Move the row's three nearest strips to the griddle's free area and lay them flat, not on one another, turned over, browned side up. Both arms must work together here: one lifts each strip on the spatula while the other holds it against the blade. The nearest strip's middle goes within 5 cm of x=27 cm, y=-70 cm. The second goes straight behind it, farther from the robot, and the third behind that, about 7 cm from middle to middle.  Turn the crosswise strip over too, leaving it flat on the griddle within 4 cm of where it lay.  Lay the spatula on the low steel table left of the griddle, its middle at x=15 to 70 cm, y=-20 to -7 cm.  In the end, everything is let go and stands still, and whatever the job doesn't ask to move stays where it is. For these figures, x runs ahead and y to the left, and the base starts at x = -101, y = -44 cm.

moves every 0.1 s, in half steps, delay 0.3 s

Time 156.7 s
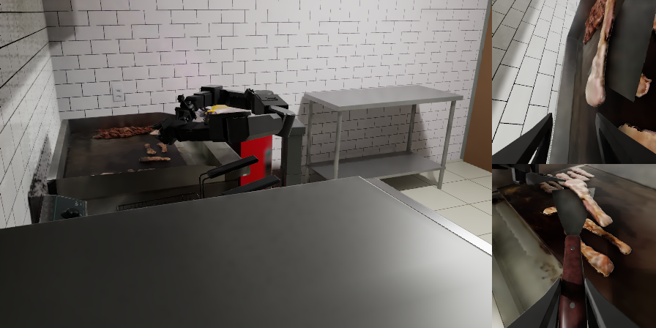C520 R421636755468548418407501536024e460611868 L404627701418516554529594517046e498594627

L501520492494518515500
L494516487494510511500
L496514487
L499510492
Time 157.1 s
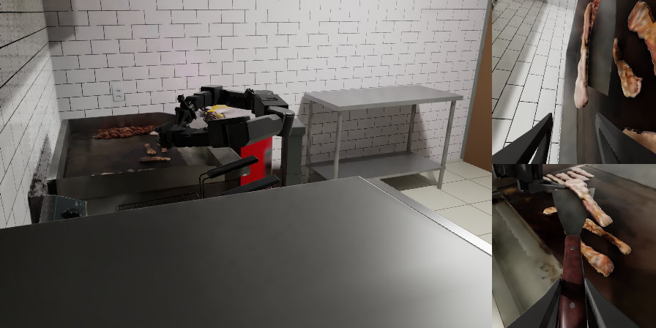C520 R421636755468548418407501536024e460611868 L404630702424512563522597509046e498597626

L503508496
L503510496
L503510496
L501508496
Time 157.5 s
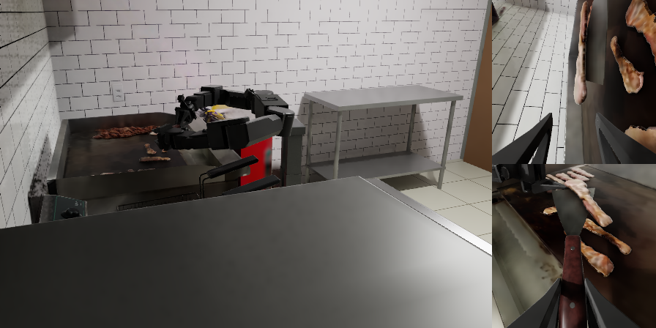C520 R421636755468548418407501537024e460611868 L404631700426509567516598505046e497599626

L501504496
L501504496
L500504498
hold
hold
